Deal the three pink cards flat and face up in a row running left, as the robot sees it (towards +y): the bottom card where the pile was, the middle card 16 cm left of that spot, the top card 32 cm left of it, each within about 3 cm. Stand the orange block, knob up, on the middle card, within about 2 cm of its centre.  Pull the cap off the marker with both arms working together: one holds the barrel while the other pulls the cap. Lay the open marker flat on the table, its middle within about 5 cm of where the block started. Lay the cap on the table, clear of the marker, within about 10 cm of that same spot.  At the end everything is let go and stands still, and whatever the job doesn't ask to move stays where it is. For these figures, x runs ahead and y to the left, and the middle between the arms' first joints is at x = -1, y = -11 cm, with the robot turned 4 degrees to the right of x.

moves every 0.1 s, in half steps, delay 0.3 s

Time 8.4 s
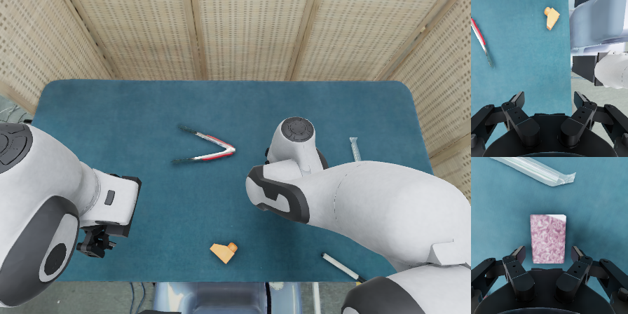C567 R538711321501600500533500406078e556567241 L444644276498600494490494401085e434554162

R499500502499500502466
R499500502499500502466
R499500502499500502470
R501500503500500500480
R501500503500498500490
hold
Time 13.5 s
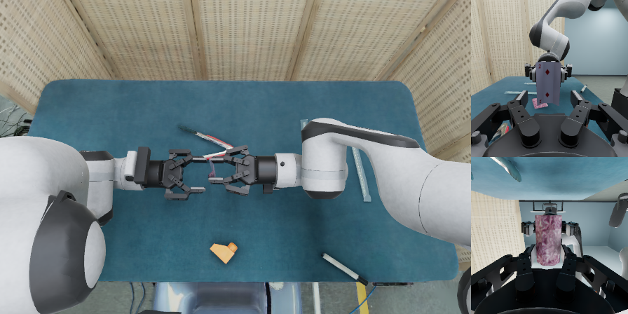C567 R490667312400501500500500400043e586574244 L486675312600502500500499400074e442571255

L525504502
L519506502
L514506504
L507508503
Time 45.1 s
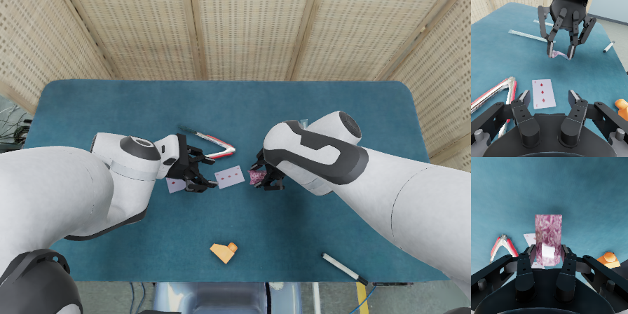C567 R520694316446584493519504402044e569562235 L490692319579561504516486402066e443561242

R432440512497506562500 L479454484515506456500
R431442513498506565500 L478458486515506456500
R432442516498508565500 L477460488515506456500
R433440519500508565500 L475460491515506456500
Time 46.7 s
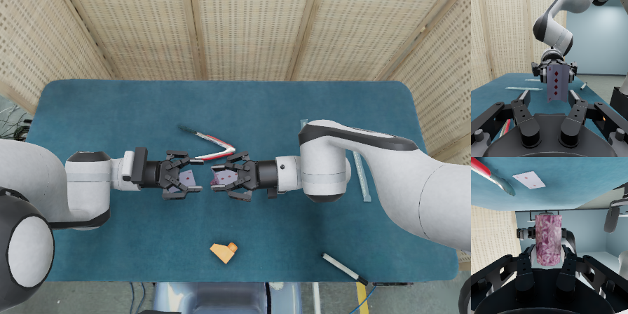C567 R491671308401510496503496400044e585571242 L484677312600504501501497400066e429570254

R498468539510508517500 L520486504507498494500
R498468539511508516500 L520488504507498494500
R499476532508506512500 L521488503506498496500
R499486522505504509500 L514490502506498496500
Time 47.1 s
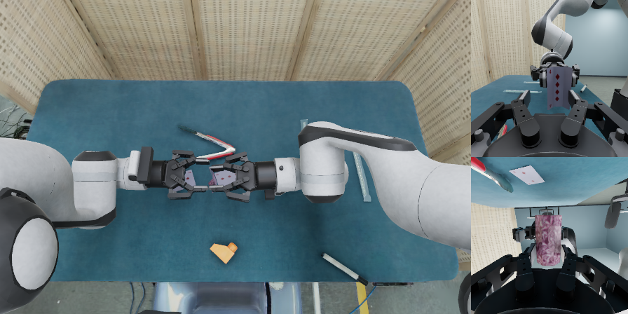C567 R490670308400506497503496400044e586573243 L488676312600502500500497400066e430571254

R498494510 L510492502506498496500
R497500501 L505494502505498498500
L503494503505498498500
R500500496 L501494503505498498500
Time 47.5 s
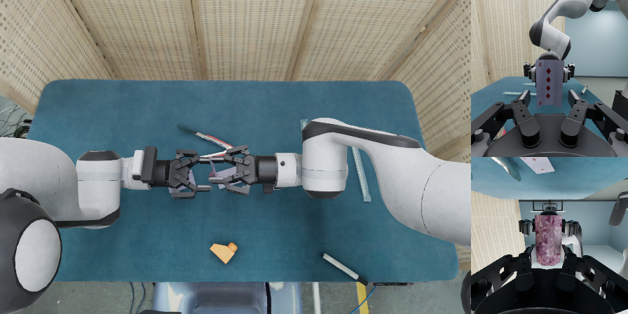C567 R490666313400500500500500400044e587574244 L490676313600501500500498400066e431571254

L501492503505498498500
L502492501
L502494501
L501494498
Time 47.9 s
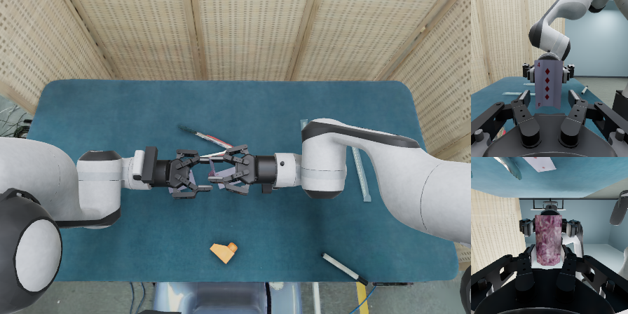C567 R489667313400499500500500400044e588575245 L490676313600501500500498400066e431571254

L501496498
L499496497
L499496497
L499496497
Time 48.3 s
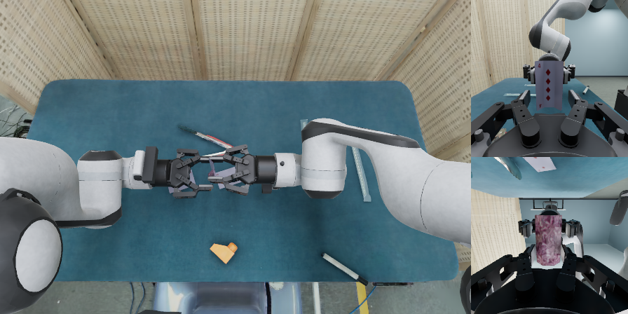C567 R489667313400499500500500400044e588575245 L491675313600501500500500400066e431571254

L499496497
L499496497
L498496499
L498496499
R502502496 L498494499
L498496499
L498496499
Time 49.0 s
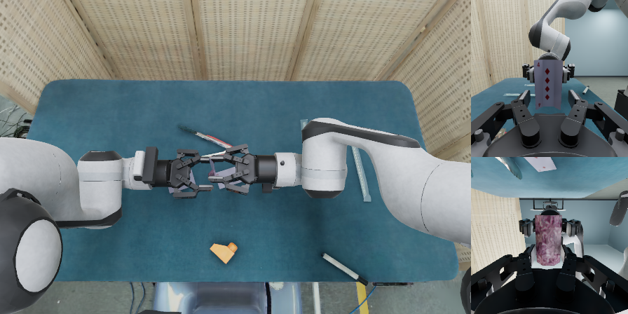C567 R490666313400499500500500400044e588575244 L491675313600501500500500400066e431571254

L498496499
L498496499
hold
hold
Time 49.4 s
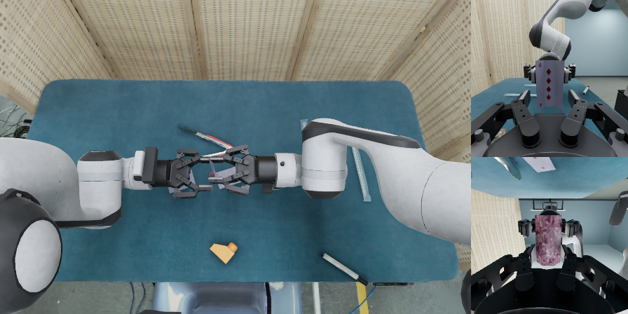C567 R490666312400500500500500400044e588575244 L491675313600501501501500400066e431571254

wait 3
L501500498500500500483
L502500496500500500483
L502500496500500500486
L501500498500500500495
hold
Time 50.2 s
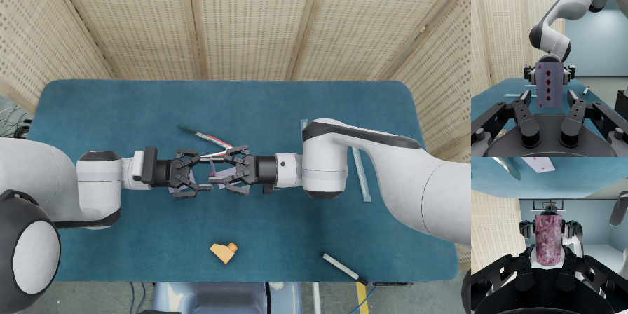C567 R490666312400500500500500400044e588575244 L491675313600500501501500400058e431570254

hold
R497500501500500500528
R500500500500500500528
R502500501500500500524
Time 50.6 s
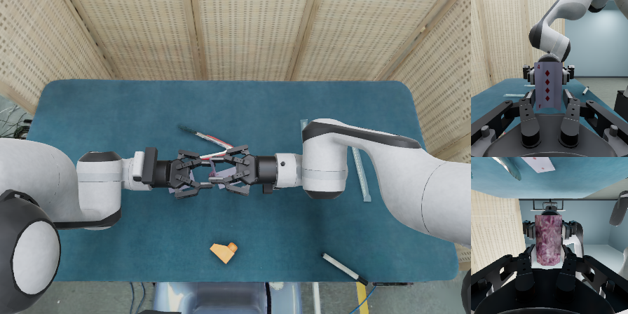C567 R490666312400500500500500400044e588575244 L491675312600500501501500400049e431570254

R504500500500500500515
R524500500500500500506 L487502501
R544500500 L471502502
R567506492507494490500 L479508504495496511500
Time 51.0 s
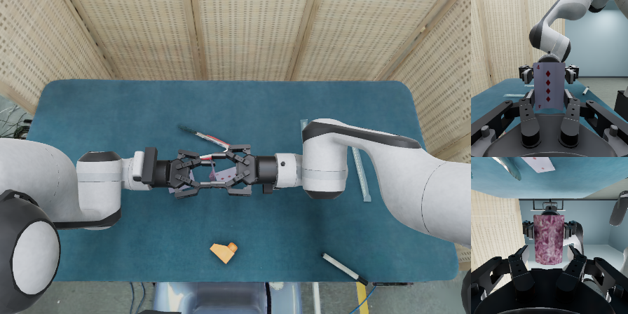C567 R490666312400500500500500400069e588574244 L491675312600500501501500400049e430570253

R583510484512488481500 L491514505490492522500
R588514478517484470500 L516522503483488534500
R588514473521482463500 L540524504477484542500
R583516469524480460500 L557522505475482546500
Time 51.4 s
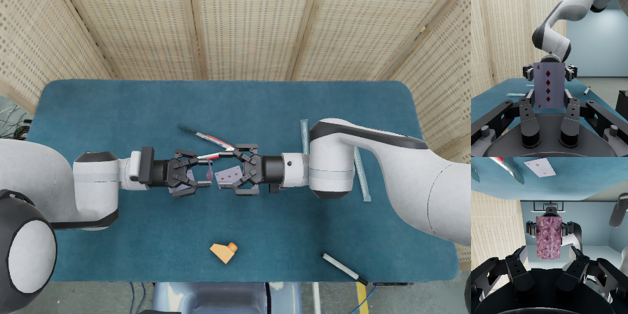C567 R496668313400502500500501400072e588573243 L489675313600501503503500400049e430569253

R581518464525478458500 L566520505475480548500
R582520462525478458500 L564518504475480548500
R582524462526480457500 L557520503475478548500
R584528463526480455500 L554520506475476548500
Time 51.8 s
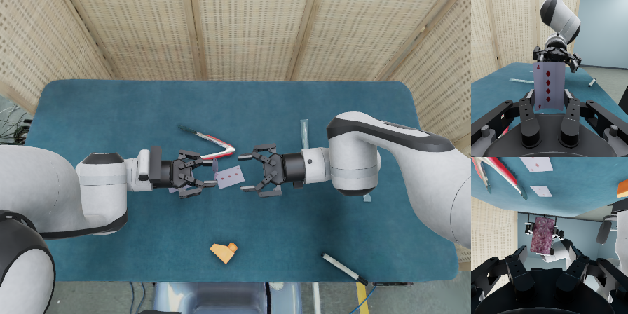C567 R510670311402519493509511401072e587568237 L493679315598519509511493401049e435564247

R586532463528480456500 L551520507475476548500
R586534463530478456500 L551520507475476546500
R588534464530478456500 L552520510477476547500
R587534466530478456500 L553520512478474545500
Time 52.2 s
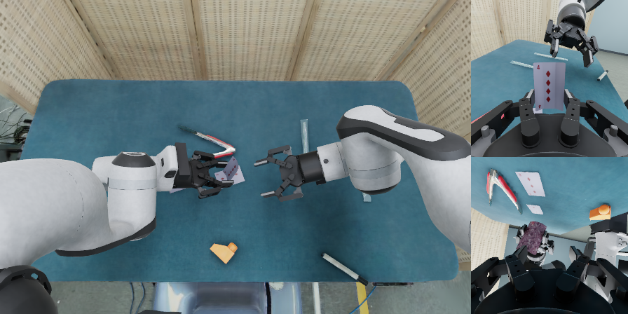C567 R522672307409540487522518404072e583562231 L503682315589543515522486404049e442558238

R587534466530478456500 L556520518478474545500
R587534466530476456500 L558522521478474545500
R588534464530476456500 L557522525478476545500
R588532464530476456500 L560526528480476546500
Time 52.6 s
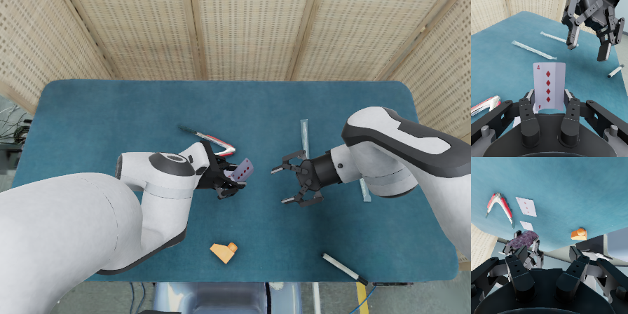C567 R535676303422560485535523409072e578557224 L510686314574565517536483408049e449556233

R587532466530476456500 L561532531481476544500
R585532465529474454500 L558536532482476542500
R560524472522480466500 L545532533486480531500
R559524471521480468500 L544534534488478532500
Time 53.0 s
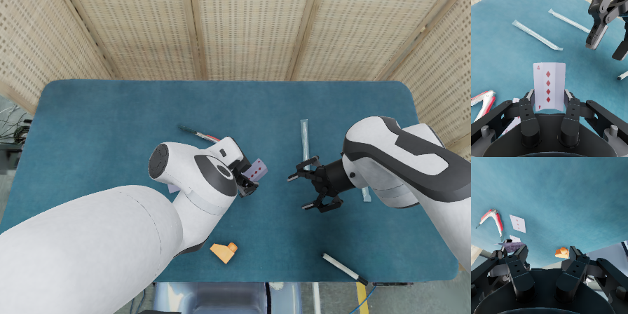C567 R548680300437577487548526416072e573553218 L518687314556582515549483415049e455557231

R567526472522478464500 L546534535488476536500
R578530471527474459500 L555534533486476542500
R574526471523476462500 L568534530483476543500
R562522473522476466500 L571534531483476545500
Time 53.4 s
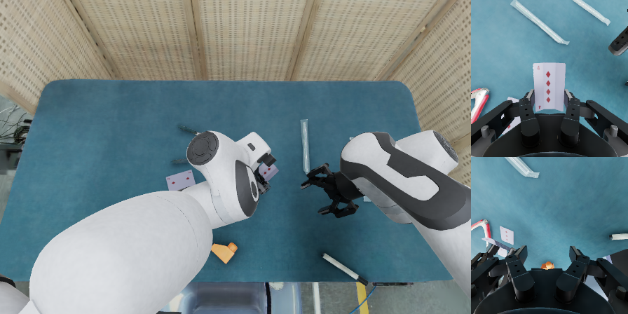C567 R559682296453588492559524423072e569550212 L524691315539591511559485420049e462559232

R539516480515482476500 L565536535484476546500
R519512486509486484500 L562538538486478546500
R508508492506488492500 L547552538491482535500
R502508496502490495500 L533562539498488525500
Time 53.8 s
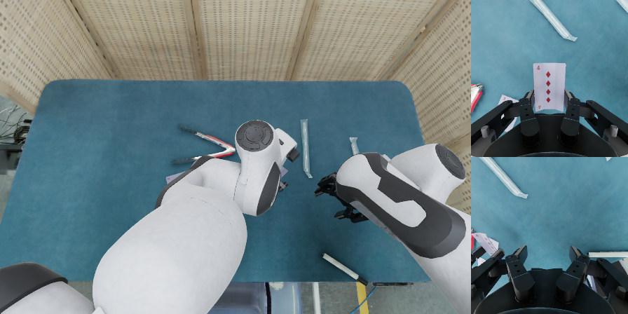C567 R570685293469595499568521430072e565549208 L532694315519598504569490428049e472564232

R501508498502490495500 L520556535502492516500
R501510498502490496500 L511554531503496512500
R501510498503492497500 L508544526504498511500
R501508498 L512538523504498506500
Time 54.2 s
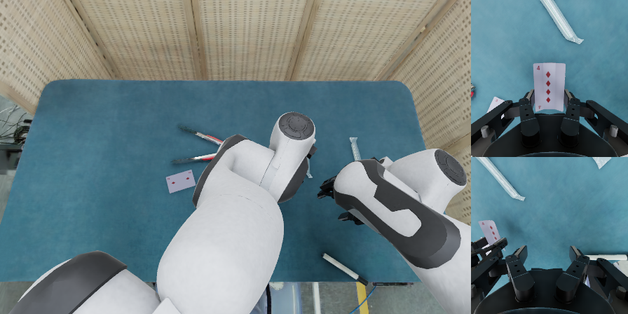C567 R571685292472596500570520431072e564549206 L538698316505600499575495434049e481570234

R500506500 L514532523504498506500
L515526522505498504500
L516524522505498502500
L516524522505498502500
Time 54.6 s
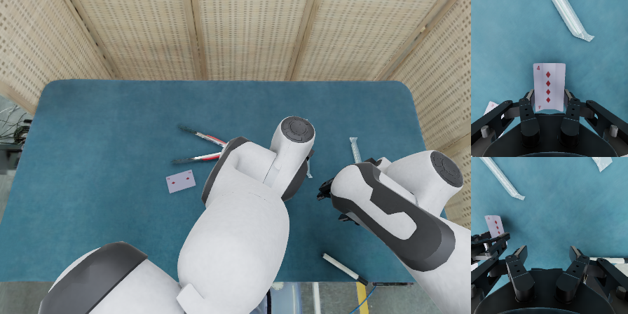C567 R572686292474597500573519435072e564549206 L537705317502600497575497434049e485575236

L516526522505498502500
L518528523506498501500
L518526523506496501500
L520522524506496501500
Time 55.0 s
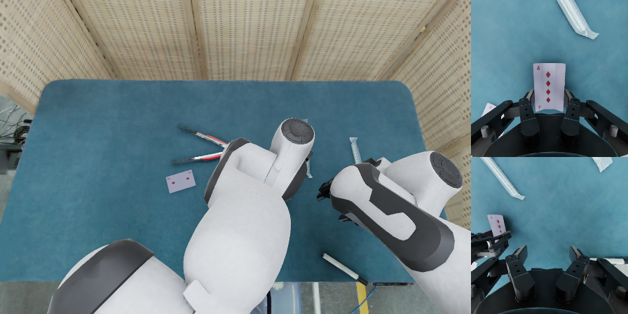C567 R572686292474597500573520435072e564549206 L537708317500600497575498434049e486577237

L521516522506496501500
L523512523507498499500
L521510522507498499500
L522510520507498499500
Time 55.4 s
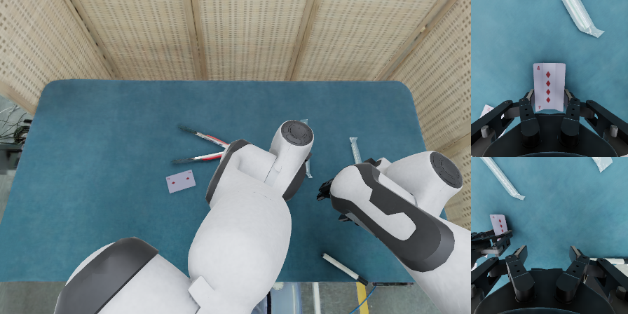C567 R572686292474597500573520435072e564549206 L536710317500600497575498434049e486578238

L519510517
L512510512
L506506507
hold
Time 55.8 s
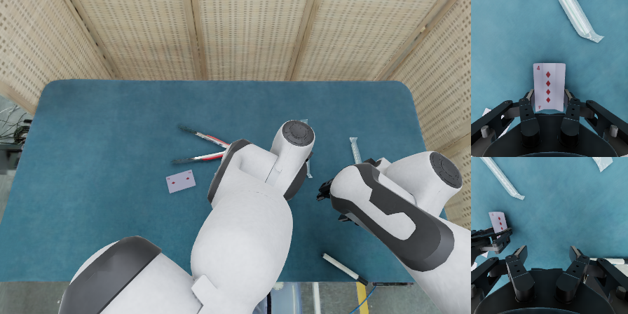C567 R571687292474597500573520435072e564549206 L538710318500600499576499434049e487579238

hold
hold
L496498498
L496498498
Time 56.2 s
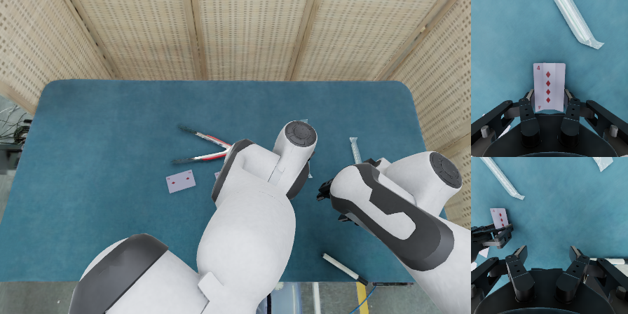C567 R571687292474597500573520435072e564549207 L540712320501600500576500435049e488580239

L496498498
L496498498
L496498498
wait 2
L498498499499500502516
L498498499499500502516
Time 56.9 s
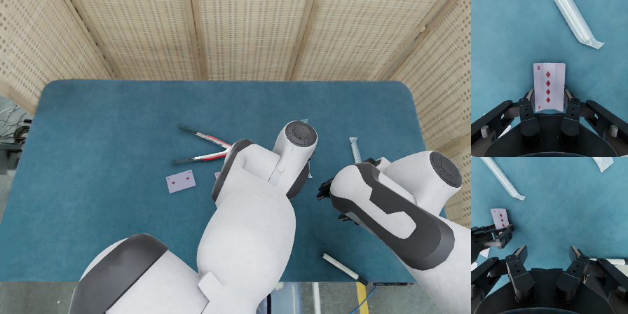C567 R571687292474597500573520435072e564549207 L540712320500600500576500435049e488580239

L499496497500500500513
L499494497500500500505
L499466497
L499440497
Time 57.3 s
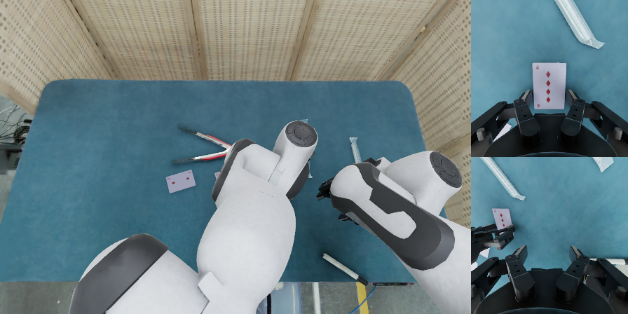C567 R571687292474597500573520435072e564549207 L539712320500600500576500435062e488580239

R479502493492500503483 L477422492497498501500
R457506488487498505483 L454412480495498502500
R449506486487498505487 L444424473492498503500
R433508484482498507500 L426440463489498504500
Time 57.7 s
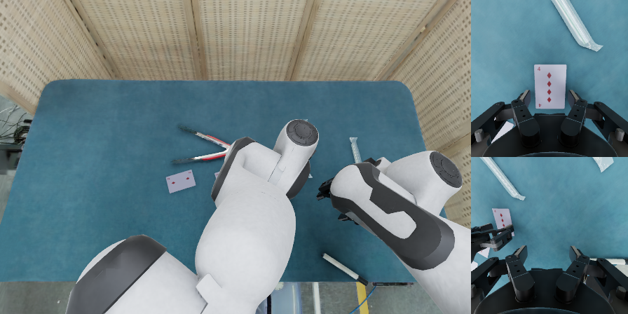C567 R571687292474597500573520435070e564549207 L540709321500600502576501435065e487579238

R419510480477500507500 L414454458489498504500
R409512478474500508500 L405464454489500504500
R433510484481500505500 L426474459490500502500
R434510482480498506500 L424472458490502502500
